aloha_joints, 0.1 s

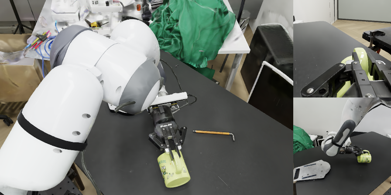R joints 7 52 16 -97 -49 69 -17, 435 -39 127, -49 -86 -16, -87 49 3, 18. Camera 94 -258 876, 45 46 -76, 71 -70 0
[0.115, 0.901, 0.273, -1.686, -0.851, 1.206, -0.288, 0.20]

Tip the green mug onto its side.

[0.148, 1.002, 0.237, -1.595, -0.901, 1.176, -0.291, 0.00]
